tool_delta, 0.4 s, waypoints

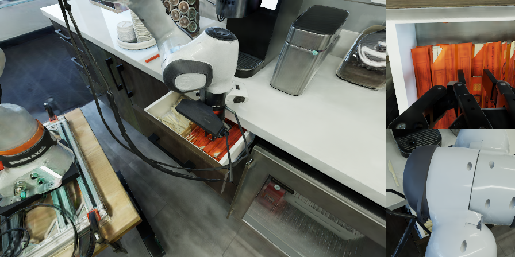R 50 518 407, -1 100 -2, -73 1 68, 28. Camera 451, -2 76 65, 100 2 0

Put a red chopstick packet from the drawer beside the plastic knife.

R492494549499498499501
